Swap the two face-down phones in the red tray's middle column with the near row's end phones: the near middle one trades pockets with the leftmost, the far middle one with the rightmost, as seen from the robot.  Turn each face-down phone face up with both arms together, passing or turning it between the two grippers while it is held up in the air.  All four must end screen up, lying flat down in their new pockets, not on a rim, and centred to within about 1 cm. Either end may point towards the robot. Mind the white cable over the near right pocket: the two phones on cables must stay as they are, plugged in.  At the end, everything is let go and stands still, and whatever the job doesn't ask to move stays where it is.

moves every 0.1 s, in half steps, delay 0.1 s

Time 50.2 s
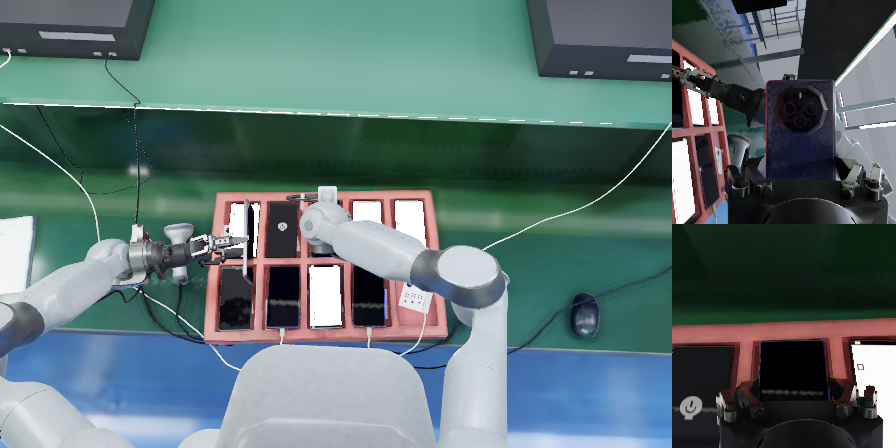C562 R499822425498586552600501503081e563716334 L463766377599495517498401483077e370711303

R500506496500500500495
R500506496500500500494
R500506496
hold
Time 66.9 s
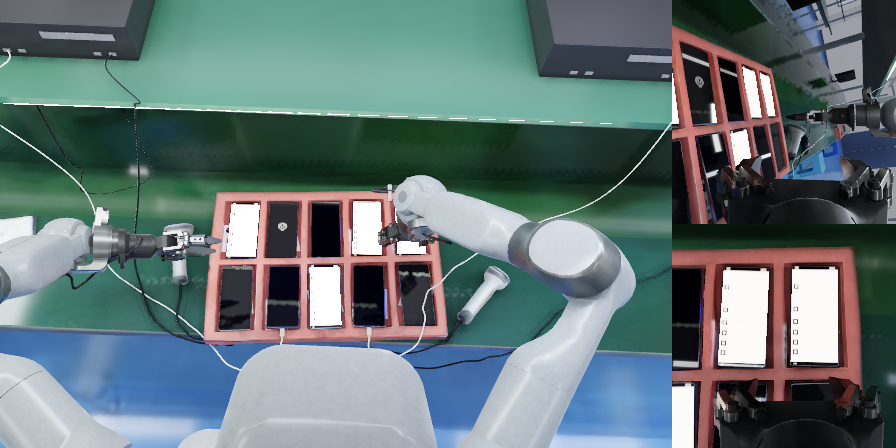C562 R545802396499598518600500505082e589671324 L446767376594529516531407483088e375677310

hold
hold
hold
hold
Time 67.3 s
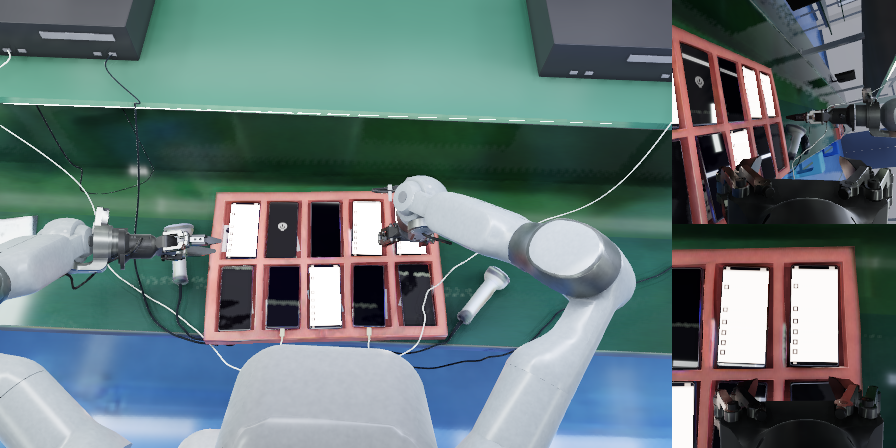C562 R545802396499598518600500505082e589671324 L446767376594529516531407483088e375677310

hold
hold
hold
hold
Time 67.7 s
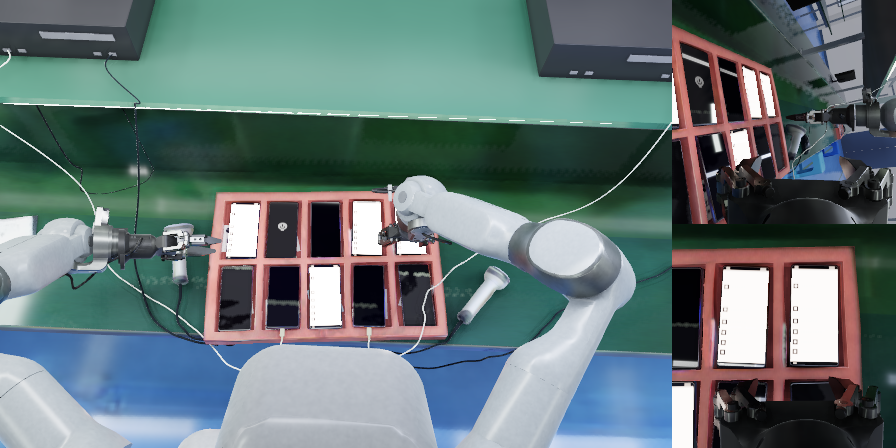C562 R545802396499598518600500505082e589671324 L446767376594529516531407483088e375677310

done
